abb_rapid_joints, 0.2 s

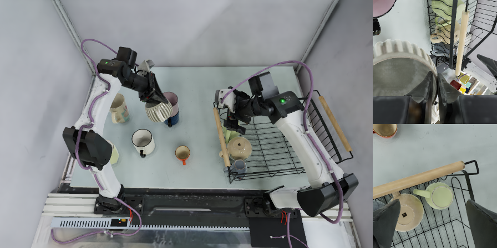R joints 24 77 86 -63 -28 -55, 269 -129 270, 29 64 -71, 95 -14 27, 84. L joints -12 104 111 -74 41 -27, 334 112 277, 17 -71 -68, 5 -68 73, 5. Camera -174 -3 966, 51 4 -86, 2 -100 -3
T_ROB_R: MoveAbsJ [23.6,76.9,86.3,-63.2,-28.3,-55.2], vmax, fine, tool0;
T_ROB_R: g_MoveTo 83.8;
T_ROB_L: MoveAbsJ [-11.8,104.4,111.4,-74.2,41.0,-27.1], vmax, fine, tool0;
T_ROB_L: g_MoveTo 4.5;

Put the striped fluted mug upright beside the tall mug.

T_ROB_R: MoveAbsJ [22.3,78.7,87.4,-73.0,-27.5,-60.7], vmax, fine, tool0;
T_ROB_R: g_MoveTo 84.6;
T_ROB_L: MoveAbsJ [-8.6,104.1,112.8,-79.0,35.9,-11.6], vmax, fine, tool0;
T_ROB_L: g_MoveTo 0.0;
